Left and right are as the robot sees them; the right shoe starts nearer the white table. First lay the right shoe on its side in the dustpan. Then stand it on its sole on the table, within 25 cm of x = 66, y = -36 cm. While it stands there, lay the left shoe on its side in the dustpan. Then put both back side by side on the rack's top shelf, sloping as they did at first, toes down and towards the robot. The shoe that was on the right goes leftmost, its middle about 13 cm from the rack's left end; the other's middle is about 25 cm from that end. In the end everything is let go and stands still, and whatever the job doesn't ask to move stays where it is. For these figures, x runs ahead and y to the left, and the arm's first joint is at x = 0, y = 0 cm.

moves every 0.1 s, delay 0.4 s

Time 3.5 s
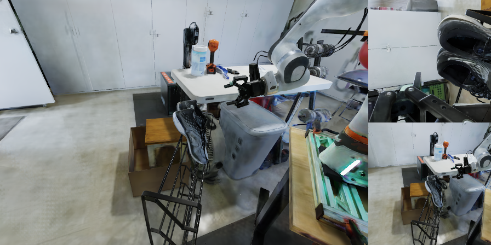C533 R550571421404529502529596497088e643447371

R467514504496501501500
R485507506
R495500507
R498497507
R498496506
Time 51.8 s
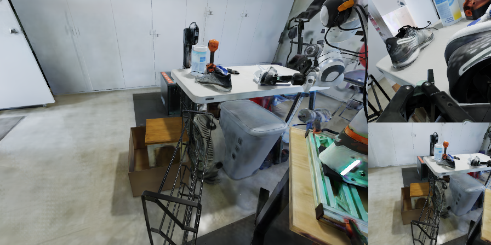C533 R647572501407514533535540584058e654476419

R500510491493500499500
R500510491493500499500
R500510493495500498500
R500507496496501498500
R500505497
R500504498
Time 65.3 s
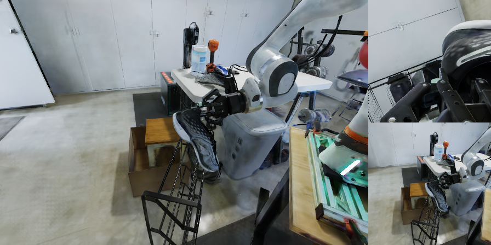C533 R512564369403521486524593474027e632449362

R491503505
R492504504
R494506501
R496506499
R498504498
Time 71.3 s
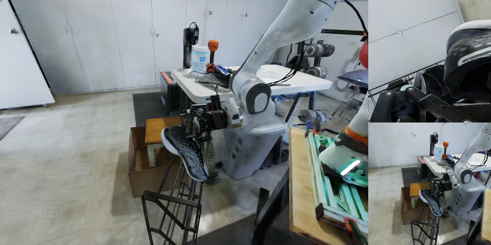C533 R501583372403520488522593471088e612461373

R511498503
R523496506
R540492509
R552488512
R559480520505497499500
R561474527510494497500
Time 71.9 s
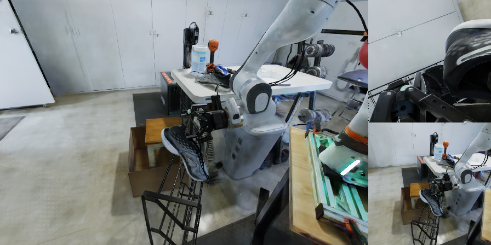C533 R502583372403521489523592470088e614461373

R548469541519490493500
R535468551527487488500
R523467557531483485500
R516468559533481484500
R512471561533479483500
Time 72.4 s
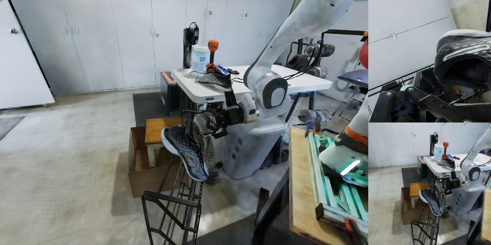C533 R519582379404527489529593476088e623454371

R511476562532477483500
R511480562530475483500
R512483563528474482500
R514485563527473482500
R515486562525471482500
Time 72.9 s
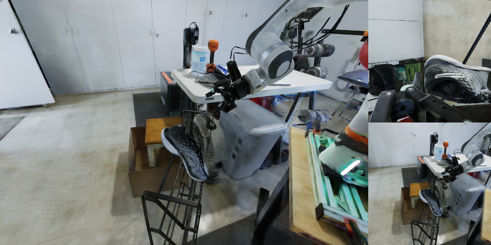C533 R530571401415551486548586519088e639447365

R517487562523470482500
R519488561521468481500
R520490559517466480500
R522494560515465479500
R523497561512464478500
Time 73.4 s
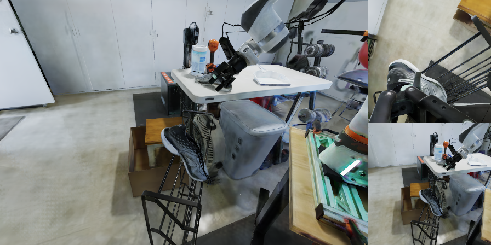C533 R537561425435574485551558564088e644446365

R524500563511463477500
R525501564509461477500
R526501565508460477500
R527501565505459476500
R529500566504459475500
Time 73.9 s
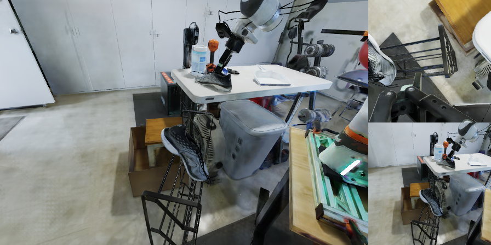C533 R544552444456589487532529590088e644446369

R530500566501459475500
R532500566499459475500
R533501566497459474500
R534503565495460474500
R533524555494466477500
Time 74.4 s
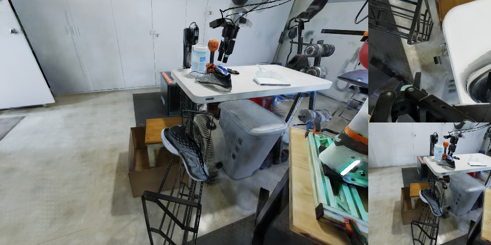C533 R554543466487598488489511599088e634453381

R533544544494473480500
R531564527494482485500
R530573513495489488500
R524556507496493491500
R521538504497495493500e499509510
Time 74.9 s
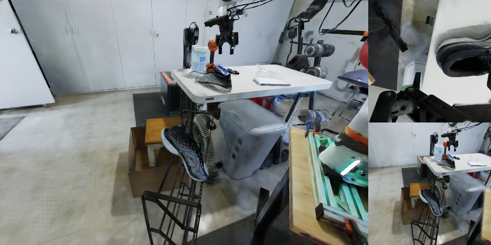C533 R563539485516598490449517585088e624465395

R518521502498496494500e501506507
R516514502498496495500
R515513501498496496500
R514512500498497495500
R512512500497497496500
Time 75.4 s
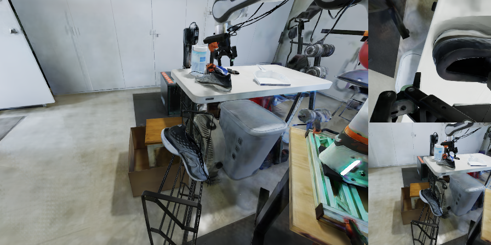C533 R568555490524596489444523579088e620471400

R509510499498498497500
R505507499498499498500
R502504500
hold
hold
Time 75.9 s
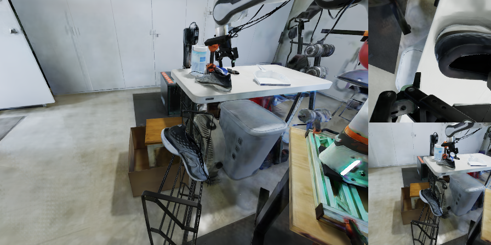C533 R571557490527596489442526578088e620472401

R499498500
R499497500
R499497501
R499498501
hold
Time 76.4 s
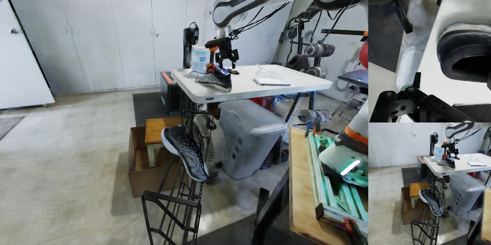C533 R572559490529595488442527577088e620472402

hold
hold
hold
hold
hold
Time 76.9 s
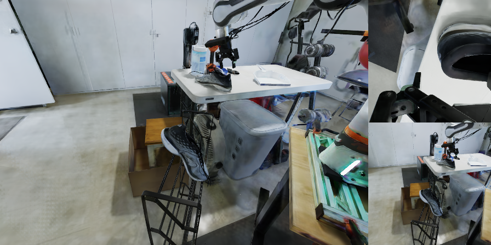C533 R572558490529595488442527577088e620472402

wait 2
R501508499499504499500
R501516497497507498500
R502522497497507498500
R502524497498506499500
R501522497499505500500
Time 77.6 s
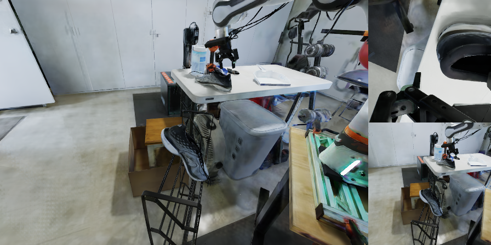C533 R572559490529595488442528577088e620473402

R499514498500504501500
R499511498501504502500
R499509498501503502500
R499511498501503503500
R500513498501503503500
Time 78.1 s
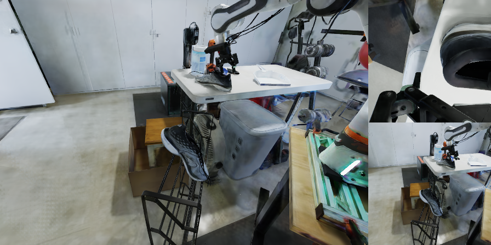C533 R574565489532593484446532578088e619476404

R500514497501503503500
R500514497501503503500
R499511497502503503500
R498508497502503503500
R497506497502503503460
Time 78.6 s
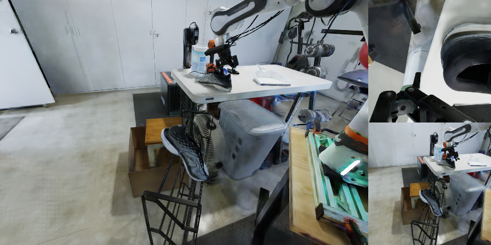C533 R574567489533593483447533578088e619477405

R497505497502503503460
R497504497502503503460
R497504497502503503460
R498503496501502503460
R500501495500501502460
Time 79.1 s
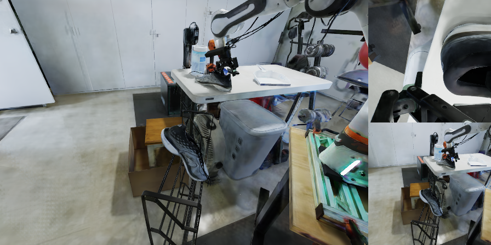C533 R575570489533593483447534578079e619477405

R502498496500501501460
R501498498500500501465
R500500500501500500470
R501500501500500500472
R501500501500500500473
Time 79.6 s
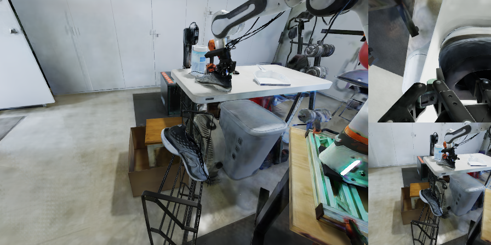C533 R574571488531594483448532579032e619476405

R501500501500500500473
hold
hold
hold
hold
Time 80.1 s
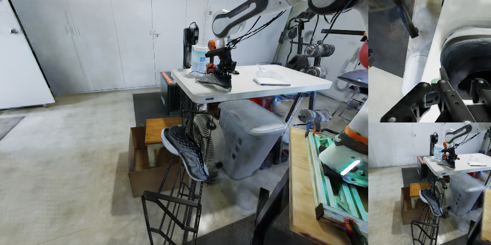C533 R574571488530594483448531579026e620475404

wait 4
R500477501
R499454500
R493435490501491498490
R486420479501482497490
R478426464501471495490
R474439453501464492490
R473454447500459490490
R476465444499458487490
R479470444498457486490
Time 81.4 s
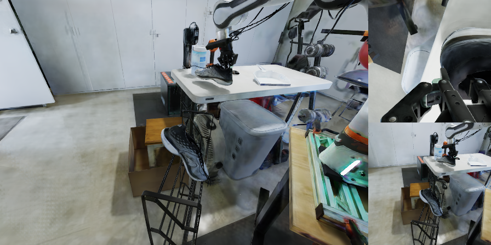C533 R573558487531594487442530576024e620471400

R481470446498457486490
R482469446499457486490
R482468446499458487490
R483469445501458488490
R482471445502457489490
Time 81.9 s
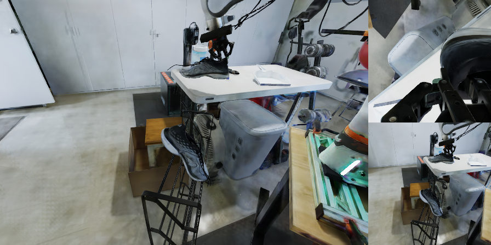C533 R559544469542591506416537540024e619462387

R482474446504456491490
R481477446505456493490
R481479446507456494490
R482481446508456495490
R482482446510456496490
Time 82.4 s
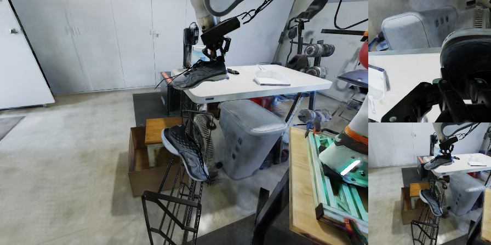C533 R548538448545585528413549493024e622456375

R483483446512456497490
R483483447515456496490
R482482446516457496490
R481482446518458495490
R479482445518458495490
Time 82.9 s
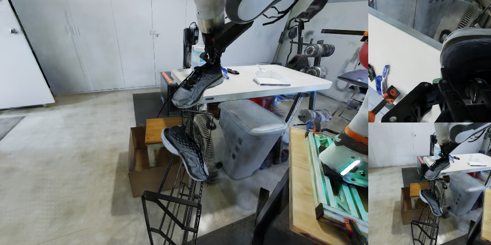C533 R538536426528580553431555453023e632449363

R478484445519458496490
R478485444519458497490
R479486444519459499490
R479487443519459500490
R479488442518459503490
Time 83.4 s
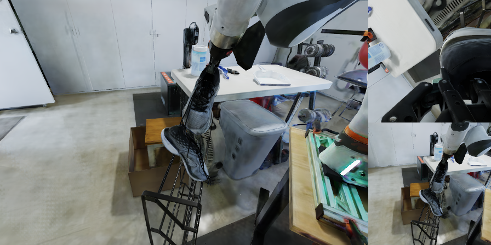C533 R530537403498569572465567435023e642445354

R480490440518459505490
R481492440516460508490
R482494439514460510490
R481495438513460512490
R481494438512460514490
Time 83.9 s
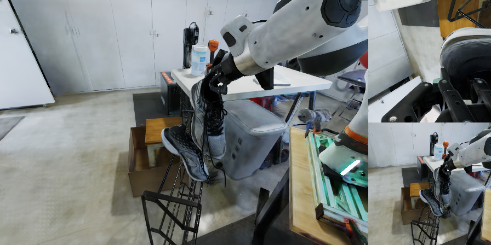C533 R523540380460556573501580440023e650444349

R478497438511462516490
R474499437511462517490
R464512444509468516490
R455523452507473516490
R447531466504482514490
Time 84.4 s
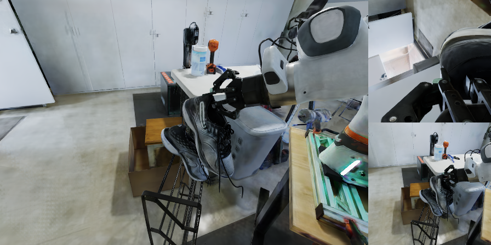C533 R520548358423542549522588459023e652444347

R442538476501488511490
R438538484499493509490
R435537490498496509490
R443520493498498509490
R453504494498499508490
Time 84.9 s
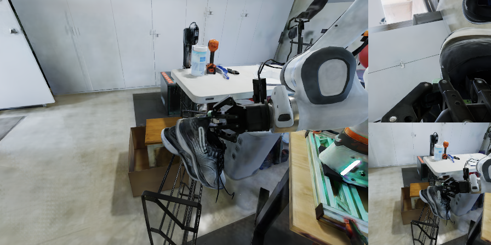C533 R515561345407529523524594477023e640446350

R462489492499498508490
R468477491499498509490
R471471491500498510490
R473471492500498510490
R478476492500498508490
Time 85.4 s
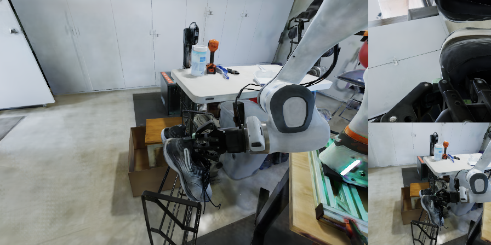C533 R506578345407530520525594477023e618455355

R486486493500498505490
R494494496
hold
R501503501
R502504501
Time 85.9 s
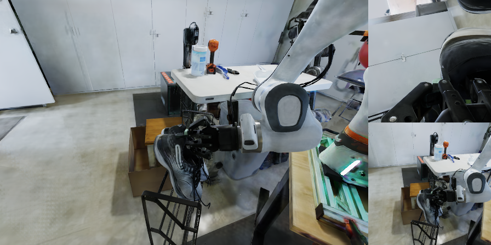C533 R499573343405523519519596478023e616456356

R502503501
R501502500
hold
hold
hold
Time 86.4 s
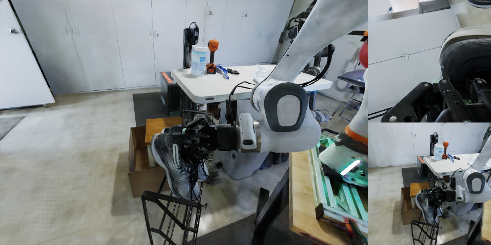C533 R498572342404522518518596478023e616456356

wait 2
R498507501500501500490
R496514502501502500490
R496517502
R494521501
R493520500501502498490
R492518500
R492515500
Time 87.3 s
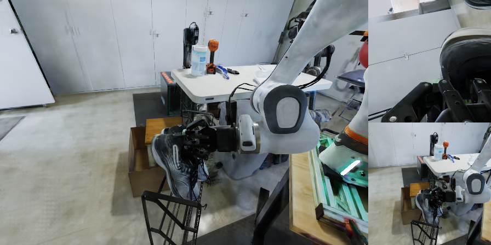C533 R498573343404522519517596477023e615457356

R493513501
R493513501503501499490
R493513501503501499490
R494512501503500499490e490508493
R495510501503500499540e492506492
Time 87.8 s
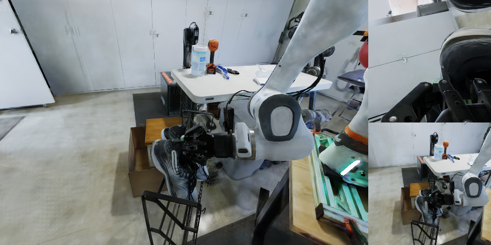C533 R497579343405523520517595476023e610460357

R497510501503500499540
R498510502502500498540
R499511502502501498540
R500512502501501497540
R503516501501500496536
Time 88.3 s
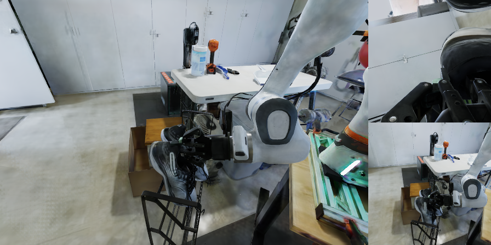C533 R496581343404521520517596476028e608462357

R506520500501500495527
R508523499501500494518
R509525499501500494509
R507521500501500494500
R504511501501500496500
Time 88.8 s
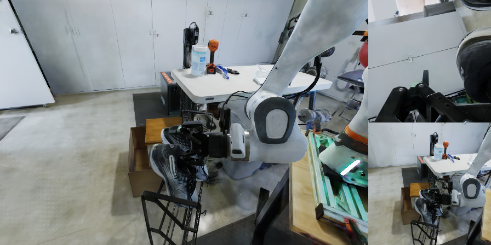C533 R493577344404518521513597478074e608462356

R501501501
R498495501
R498494500
R498494500
R499494501
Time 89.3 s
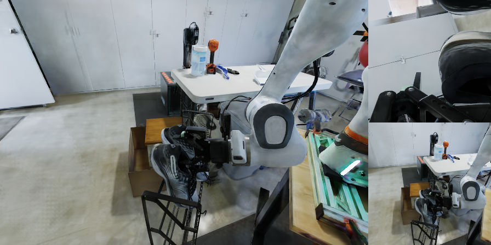C533 R495584343405522521518596478088e606464356

R501495501
R501497501
R502499501
R502500501
R502501501
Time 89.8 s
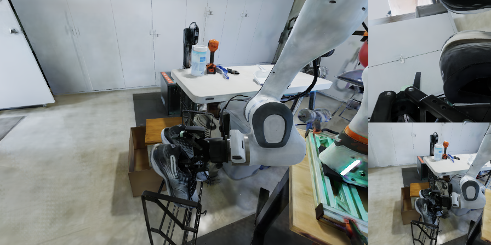C533 R495584343405523521518596478088e606464356

R502501501
R502501500
R502501500
R502501500
hold
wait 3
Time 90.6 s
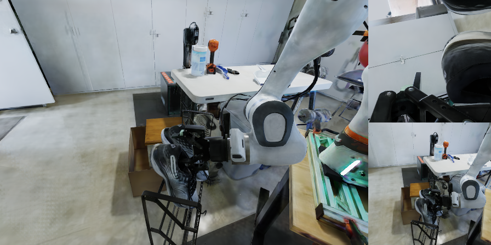C533 R495583343405523521518596478088e607463356

R510496496
R520493493
R533490489
R542485486
R535484489
R538482490499500503500
R537482492499500504500
R537483493498501504500
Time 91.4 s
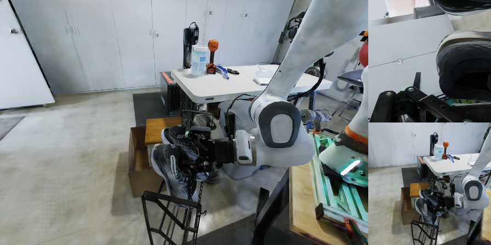C533 R499584342405525521520596479088e608462355

R528486494498501504500
R524486494498500504500
R520487494498500504500
R518488494498500503500
R516488494498500503500
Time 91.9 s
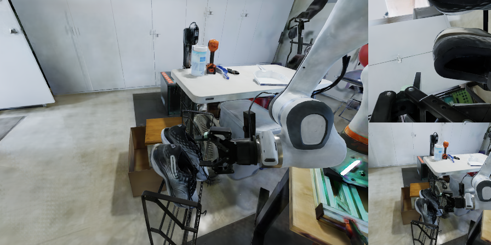C533 R512581338406525521521596480088e616456352

R513488494498500504500
R511489494498500504500
R510490494498500504500
R510490494497500503500
R509490494497500503500
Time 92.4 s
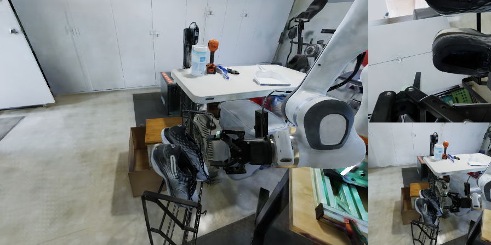C533 R521579337406525522521596480088e622453350

R507491494497500504500
R504492495498500503500
R501493495498499503500
R499493495498499503500
R499493495498499503500
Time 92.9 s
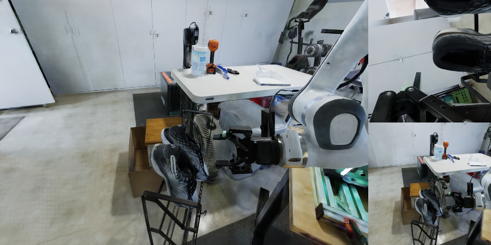C533 R525578337406525522521596480088e625451349

R499494495498499503500
R499495496498500503500
R499496497
R499498499
hold
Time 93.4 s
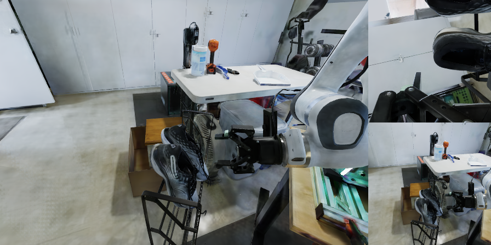C533 R526577336406524522520596480088e626451348

hold
R500501502
hold
hold
hold
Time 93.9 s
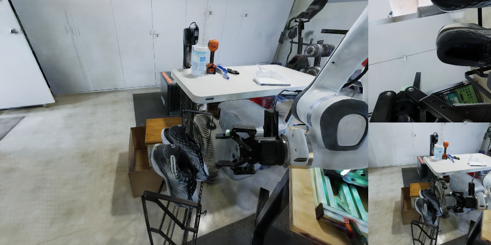C533 R526575335405522521518596478088e627451348

hold
hold
hold
hold
hold
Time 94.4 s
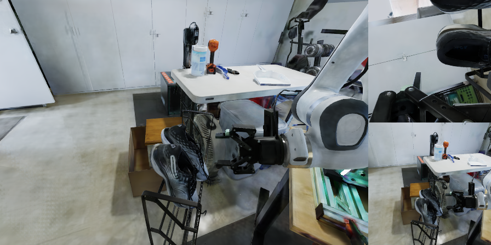C533 R526575335405522521518596478088e627451348

hold
hold
hold
hold
hold
